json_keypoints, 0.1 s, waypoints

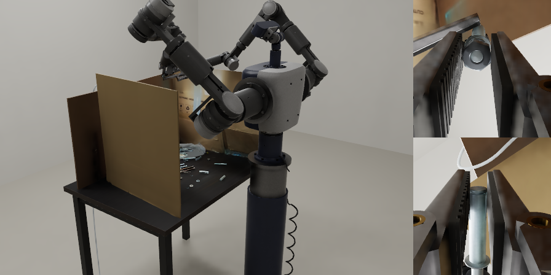R 597 -19 477, 52 82 -23, -56 12 -82, 10. L 551 27 513, 68 -50 -54, 67 73 17, 16. Camera -712 1445 870, 55 -76 -34, -81 -59 0
{"right": {"points": [534.6, -117.4, 504.3, 605.0, -20.3, 488.8, 588.3, -16.7, 464.3]}, "left": {"points": [469.4, 87.0, 576.8, 563.1, 40.3, 515.6, 539.1, 14.0, 509.5]}}

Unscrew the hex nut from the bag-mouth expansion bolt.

{"right": {"points": [535.0, -117.3, 503.3, 602.2, -19.2, 483.8, 591.0, -16.9, 467.3]}, "left": {"points": [469.7, 87.2, 576.9, 559.0, 40.7, 509.7, 544.1, 14.0, 515.5]}}
